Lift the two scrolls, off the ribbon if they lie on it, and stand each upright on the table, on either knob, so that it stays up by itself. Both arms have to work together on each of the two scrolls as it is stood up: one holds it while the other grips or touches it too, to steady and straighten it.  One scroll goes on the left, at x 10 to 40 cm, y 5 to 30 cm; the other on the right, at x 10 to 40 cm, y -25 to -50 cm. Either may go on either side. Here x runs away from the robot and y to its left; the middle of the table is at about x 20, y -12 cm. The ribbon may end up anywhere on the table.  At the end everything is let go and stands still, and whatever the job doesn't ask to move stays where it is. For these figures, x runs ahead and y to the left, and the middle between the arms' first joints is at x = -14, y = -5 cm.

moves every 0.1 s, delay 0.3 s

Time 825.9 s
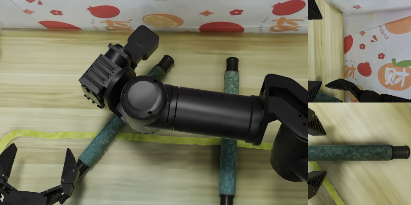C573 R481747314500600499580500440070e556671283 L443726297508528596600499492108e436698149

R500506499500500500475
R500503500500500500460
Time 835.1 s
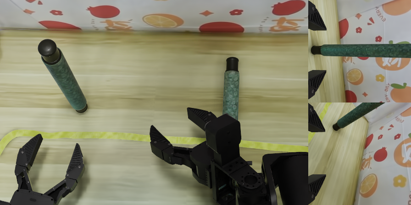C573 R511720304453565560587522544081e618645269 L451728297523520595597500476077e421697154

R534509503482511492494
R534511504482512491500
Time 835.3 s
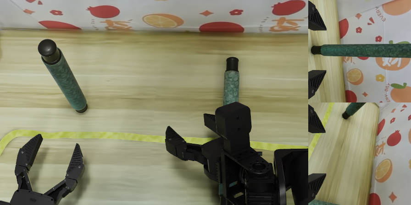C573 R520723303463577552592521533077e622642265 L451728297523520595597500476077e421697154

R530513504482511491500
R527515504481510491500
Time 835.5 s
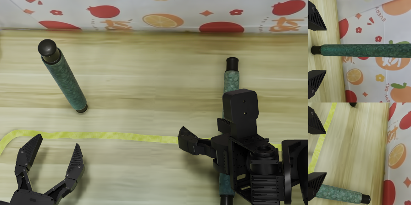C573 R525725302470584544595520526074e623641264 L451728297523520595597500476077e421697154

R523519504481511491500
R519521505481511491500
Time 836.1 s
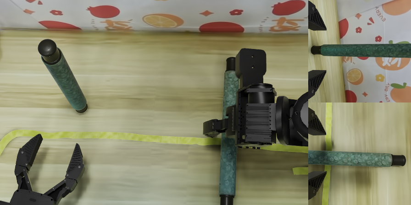C573 R541737303496600506600504494071e615637271 L451728297523520595597500476077e421697154

R500501500
hold
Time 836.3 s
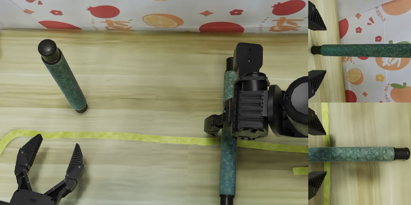C573 R542739303499600501600501492071e614639273 L451728297523520595597500476077e421697154

hold
hold
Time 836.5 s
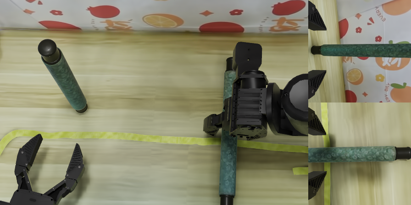C573 R542739303499600501600501492071e613640273 L451728297523520595597500476077e421697154

hold
R501506505
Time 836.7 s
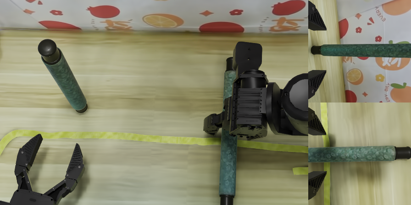C573 R542739303499600501600501492071e613640273 L451728297523520595597500476077e421697154

R502512510
R503520508
R502526504
R501525501e497518502
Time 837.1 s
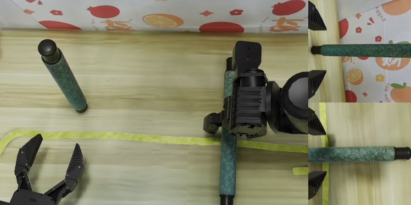C573 R542742305499600501600501492071e612640274 L451728297523520595597500476077e421697154

R501521500e499518500
R500513499500500500474
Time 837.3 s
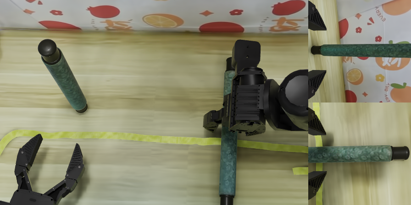C573 R542746306499600501600501492071e611643275 L451728297523520595597500476077e421697154

R500506499500500500474
R499501501500500501460
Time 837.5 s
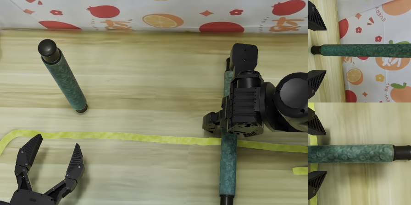C573 R543751306499600501600501492071e610646275 L451728297523520595597500476077e421697154

R500500501500500501464
R500500501500500500474
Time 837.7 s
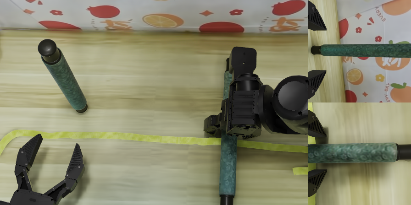C573 R543752306500600501600501492052e610647275 L451728297523520595597500476077e421697154

R500500501500501500484
R500500500500500500484
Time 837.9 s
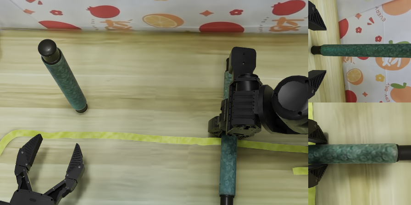C573 R543752306499600501600501492033e610647275 L451728297523520595597500476077e421697154

R500500500500500500484
hold
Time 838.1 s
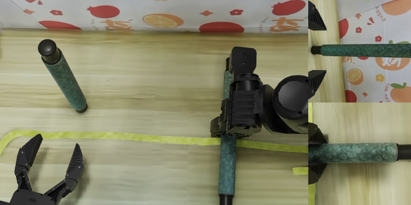C573 R543752306499600501600501492033e610647275 L451728297523520595597500476077e421697154

R500485500 L513500498500501500500
R500470500 L527500495500503500500
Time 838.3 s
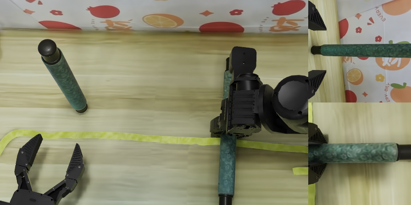C573 R543752306499600501600501492033e611647275 L451728297523520595597500476077e421697154

R500453510510499500490 L547500496499510500500
R502444516519497499490 L558499500499517500500
R503448515523496500490e525495477 L559495506501521499500
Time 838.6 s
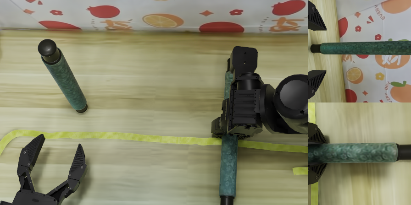C573 R543747305499600500600501492033e612645274 L455728296525520595597501474077e421697154

R505456515525496500490e524501476 L555496510501523500500
R507463513524496500490 L553498515500523500500
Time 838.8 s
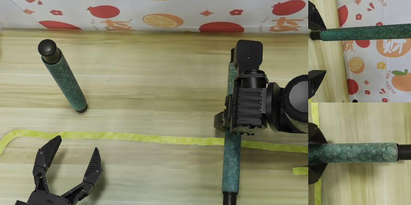C573 R544736308501599513600500494033e616642270 L467728296536521591593500463077e420699157

R507463514524495500490 L553497519500523500500
R508465518524496500490 L554496523501522500500
